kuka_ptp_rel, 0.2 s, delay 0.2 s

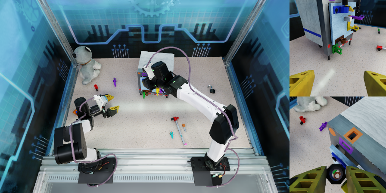R joints 40 103 94 -30 1 0, 395 31 241, 59 49 -64, 64 -77 0, 23. L joints 13 82 22 39 70 20, 308 214 150, 52 -84 -14, -85 -53 0, 65. Camera -151 34 984, 51 1 -86, 0 -100 -1

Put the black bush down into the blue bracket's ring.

R: PTP_REL {A1 -0.03, A2 -0.10, A3 -1.53, A4 1.40, A5 -0.02, A6 -0.02}
R: GRIP(0.0)
L: GRIP(65.1)
